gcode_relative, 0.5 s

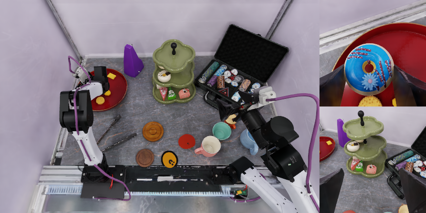R 200 -214 378, 93 37 4, 37 -93 -4, 87. L 434 454 80, 31 85 -43, 94 -35 -2, 65. Camera -163 5 954, 49 4 -87, 2 -100 -3

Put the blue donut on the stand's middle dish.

T2 G91 G1 X-1.7 Y-12.2 Z4.0 A0.4 B-0.3 C-1.0 S54.7
